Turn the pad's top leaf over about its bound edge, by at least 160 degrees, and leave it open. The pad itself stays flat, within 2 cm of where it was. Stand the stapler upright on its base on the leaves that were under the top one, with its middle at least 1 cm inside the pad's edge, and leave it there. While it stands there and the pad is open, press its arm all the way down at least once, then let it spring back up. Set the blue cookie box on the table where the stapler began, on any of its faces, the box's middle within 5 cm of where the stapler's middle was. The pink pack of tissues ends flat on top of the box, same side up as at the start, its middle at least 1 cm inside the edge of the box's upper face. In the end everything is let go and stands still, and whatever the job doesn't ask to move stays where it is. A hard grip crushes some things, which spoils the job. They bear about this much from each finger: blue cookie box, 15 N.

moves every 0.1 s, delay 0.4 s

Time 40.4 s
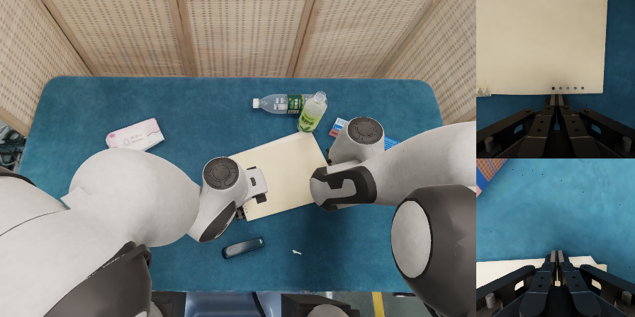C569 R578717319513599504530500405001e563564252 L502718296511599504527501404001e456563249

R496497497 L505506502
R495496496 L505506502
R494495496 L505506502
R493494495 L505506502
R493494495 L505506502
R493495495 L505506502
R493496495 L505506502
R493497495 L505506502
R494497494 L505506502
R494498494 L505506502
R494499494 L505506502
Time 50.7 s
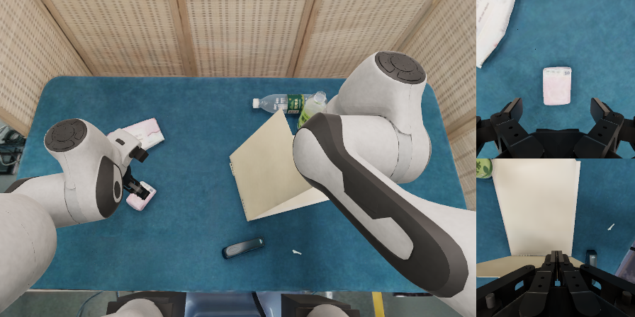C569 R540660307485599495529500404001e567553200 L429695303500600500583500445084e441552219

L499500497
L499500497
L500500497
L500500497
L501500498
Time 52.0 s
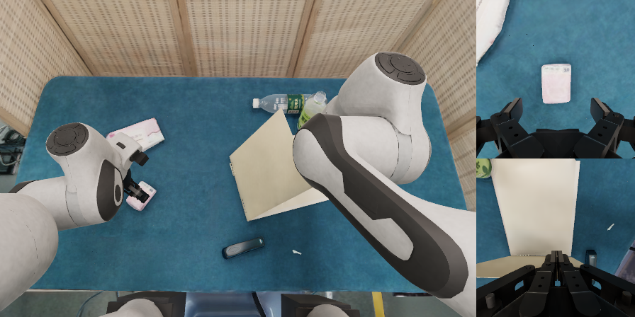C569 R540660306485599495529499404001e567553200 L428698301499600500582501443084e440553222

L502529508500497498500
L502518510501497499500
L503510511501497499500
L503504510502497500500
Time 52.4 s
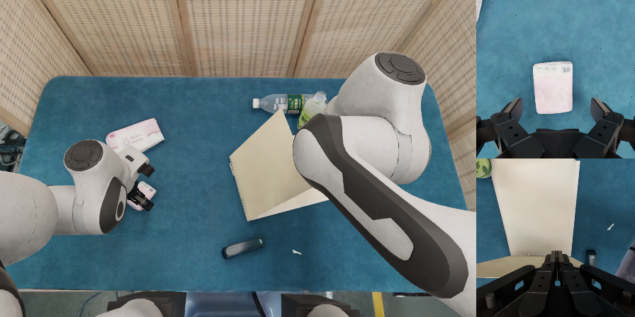C569 R540660306485599495529499404001e567553200 L428712299499600499581501441084e433556236

L503502509502497500500
L503502508
L502502507
L502502506
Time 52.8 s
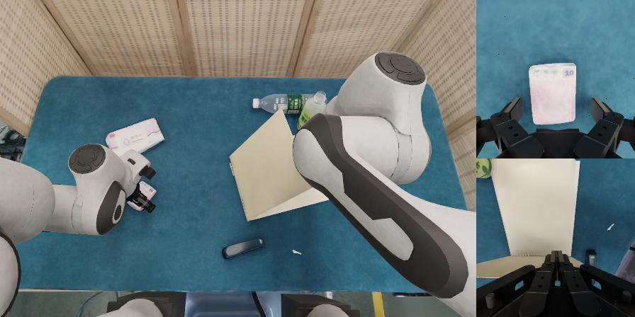C569 R540660306485599495529499404001e567553200 L428717299500600498581499442084e428558243

L502502505
L501503503
L500502501
hold
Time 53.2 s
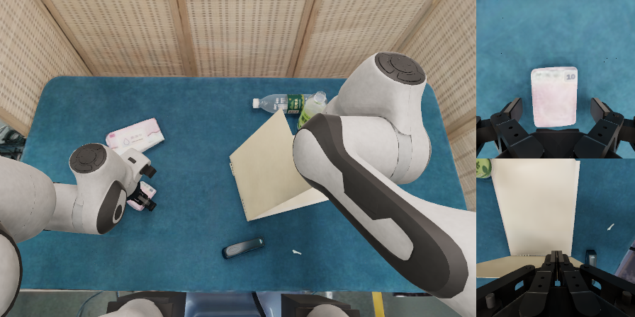C569 R540660306485599495529499404001e567553200 L428717300500600500582500443084e428559244

hold
hold
hold
hold
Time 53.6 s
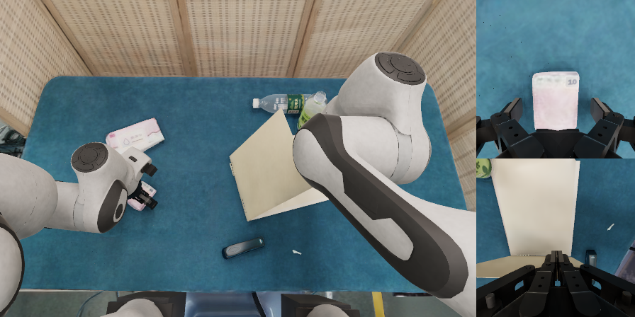C569 R540660306485599495529499404001e567553200 L429718301500600500583500444084e428559245

L499499500500501500460
L499499500500501500460
L499499500500501500460
L499499500500501500460
L500499499500501500460
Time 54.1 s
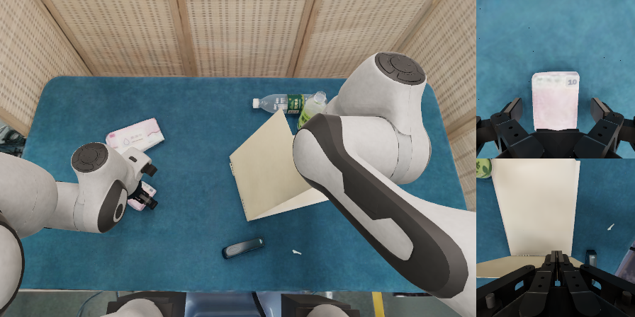C569 R540660306485599495529500404001e567553200 L429718301500600500583500444084e428559245

L500499499500501500460
L500499499500501500460
L500499499500501500460
hold
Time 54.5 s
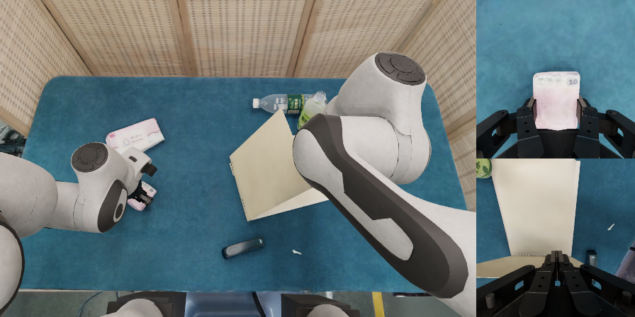C569 R540660307485599495529500404001e567553200 L428718301500600500583500444045e428559245

hold
hold
hold
hold
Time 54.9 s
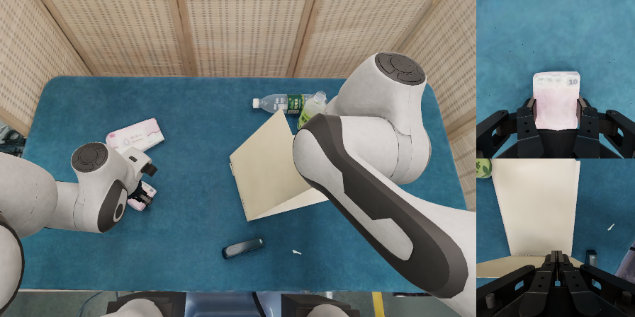C569 R540660307485599495529500404001e567553200 L429718301500600500583500444045e428559245

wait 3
R496499499499500505499 L493487497
R492498498497500509499 L487475496
R488496496496500515499 L475470492
R486494494494499519499 L465469488
R480491491492498522499 L455476483
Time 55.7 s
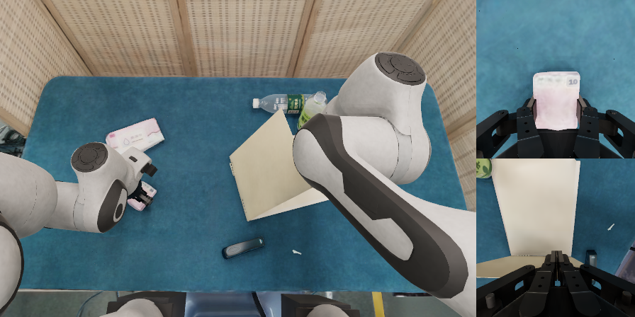C569 R540660306484599495529500404001e567553200 L429718301501600500582500443045e428559245

R474488490492497523499 L450485480
R462485488492497523499 L447492479
R453482487492497523499 L446497480
R463486491494496516499 L463499486
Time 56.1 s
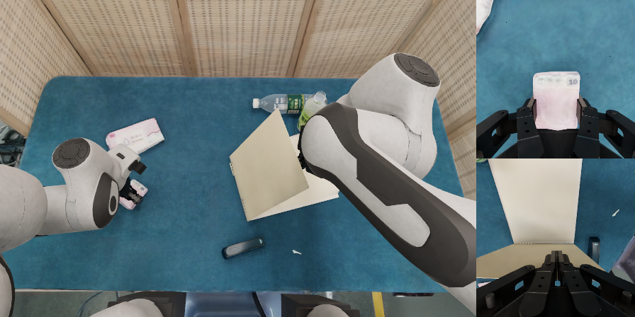C569 R536659306470595493527501404001e568553200 L421712301501600500582499443045e429556238

R478491495496496509499 L481499492
R492494499498496504499 L496499498
R497496501498497503499 L504499501
R499496501498497502499 L504499502
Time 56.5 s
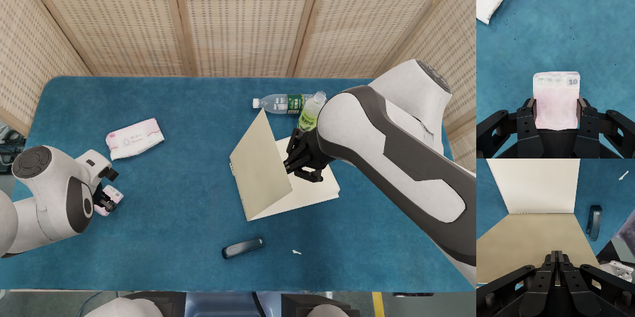C569 R526656302449585487526501403001e570553201 L405709295499600500582501442045e429555233

R499496501498497502499 L504499502
R499497502499498502499 L504499502
R499499503 L503499502
R499502503 L501499502
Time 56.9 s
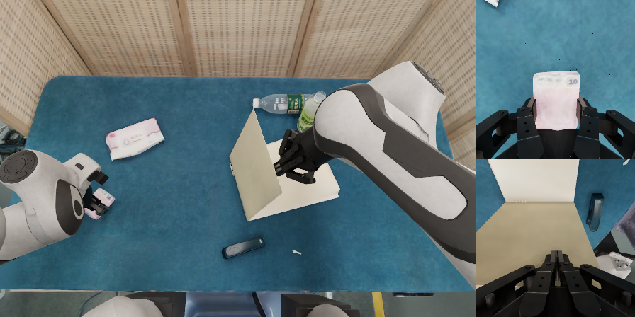C569 R522655301446583486527501404001e571553201 L401709293499600500582501443045e427555232

R499503502 L499499501
R499503501 L498499501
R500502501 L498499500
hold
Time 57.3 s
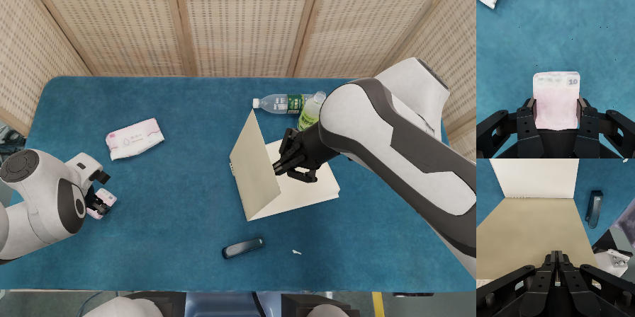C569 R522653301444582484528501404001e571553202 L403709293500600500582500443045e428555233

hold
hold
hold
hold
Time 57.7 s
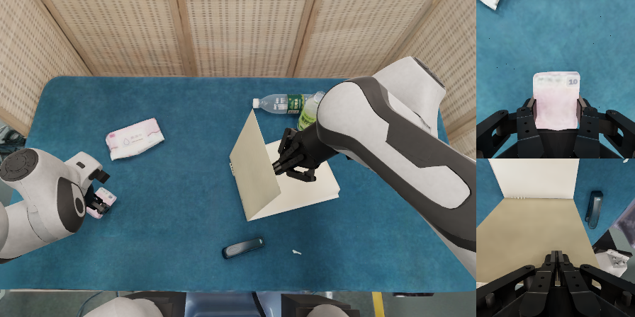C569 R522654301445582483529500404001e571553203 L402709294500600500583500444045e428555233

R480496493
R461493487
R443494481
R434496478
R432502477501502497499
R435508476501503497499
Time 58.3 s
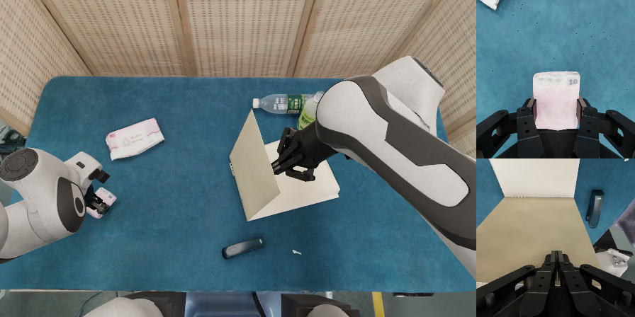C569 R521654301444581483529500404001e571553203 L402709294500600500583500444045e428555233

R445513479501504497499
R454516482501504498499
R467517489501504498499
R476517493500504498499
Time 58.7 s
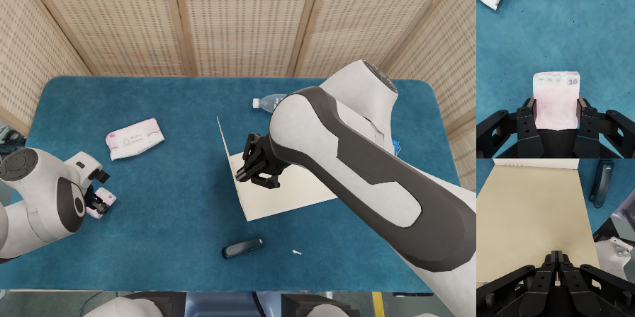C569 R500652295444580481532500405001e568553203 L402709294500600500583500444045e428555233

R487513498500505497499
R494509500500505497499
R498506502501504497499
R499503502501504498499
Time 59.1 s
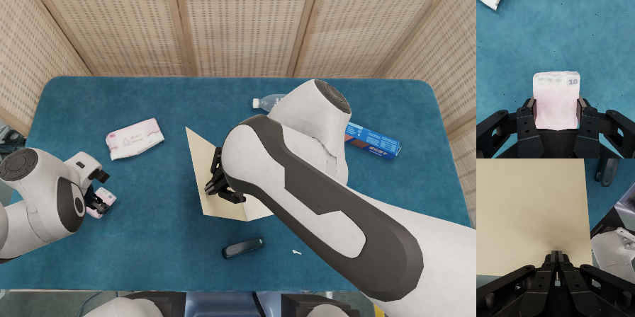C569 R485655289444580481533500406001e566552204 L402709294500600500583500444045e428555233

R499503502501504498499
R499503502501504498499
R500503501501503498499
R500503499
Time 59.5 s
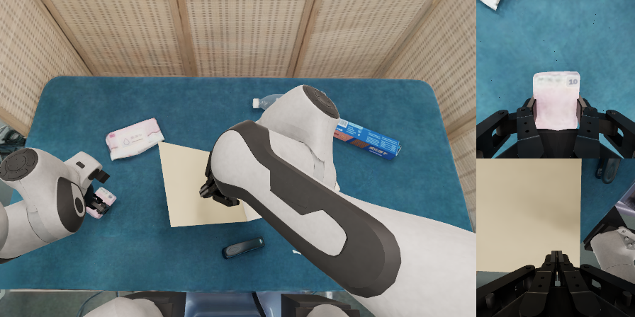C569 R483657288444581480533499405001e565552206 L402709294500600500583500444045e428555233

R501502498
R502501498
R502500499
hold
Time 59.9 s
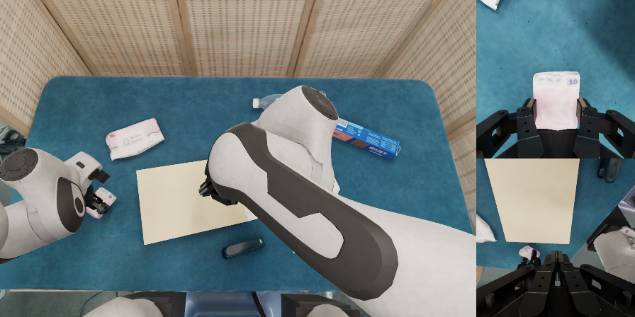C569 R482657289445581482530500405001e565552206 L402709294500600500583500444045e428555233

hold
hold
hold
hold
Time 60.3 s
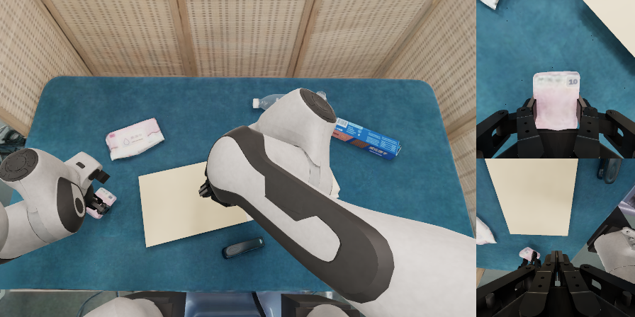C569 R482658289445582483529500404001e565552206 L402709294500600500583500444045e428555232

R511517489503500491540
R521534478506500482540
R529550467508500474540
R533556460509499471540
R536556459510499470534
R539555462510500470522
R540549465510500473509
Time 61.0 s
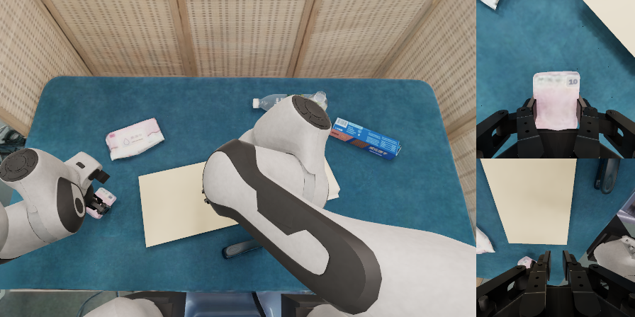C569 R485664287453587485529499404023e564552205 L402709294500600500583500444045e428555232

R539544467509500477500
R536532471506500485500
R534521474504500491500
R525510485502500495500
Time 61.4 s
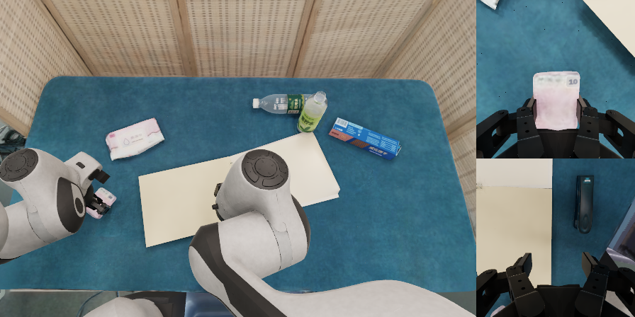C569 R493682274483598493529499404063e561552201 L402709294500600500583500444045e428555232

R517501494502500497500
R509497500
R505496501
R504497501
